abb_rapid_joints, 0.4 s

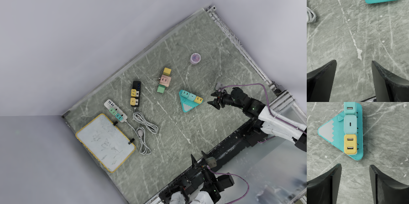R joints 17 67 38 -8 -14 2, 304 -168 130, 68 46 -57, 45 -88 -17, 47. L joints -99 67 39 -41 -68 -61, 111 81 139, 89 -27 -36, -33 -94 -11, 58. Camera 408 153 1347, 6 -5 -100, -61 -79 0
T_ROB_R: MoveAbsJ [17.2,66.8,38.2,-7.9,-14.4,2.1], vmax, fine, tool0;
T_ROB_R: g_MoveTo 47.0;
T_ROB_L: MoveAbsJ [-98.9,67.0,38.8,-40.7,-67.8,-60.6], vmax, fine, tool0;
T_ROB_L: g_MoveTo 57.9;

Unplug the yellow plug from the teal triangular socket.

T_ROB_R: MoveAbsJ [18.5,68.8,36.2,0.6,-14.6,1.8], vmax, fine, tool0;
T_ROB_R: g_MoveTo 46.4;
T_ROB_L: MoveAbsJ [-100.7,72.2,41.9,-49.9,-70.7,-78.5], vmax, fine, tool0;
T_ROB_L: g_MoveTo 58.1;
